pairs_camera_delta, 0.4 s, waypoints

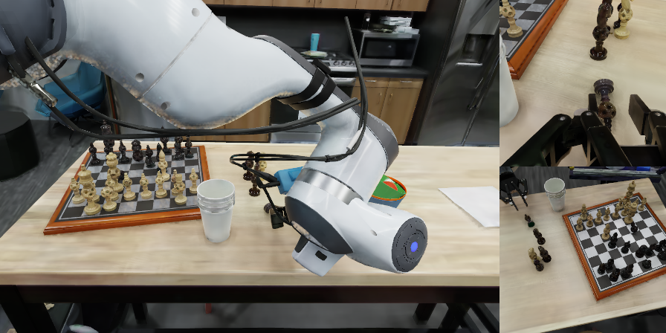R 75 93 688, -36 -1 93, 92 -16 35, 37. Camera 481, 3 -87 -49

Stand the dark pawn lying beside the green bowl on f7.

position x=-7 y=+20 z=+36 rotation rx=-0.3 ry=-0.9 rz=-1.1 grip=+1
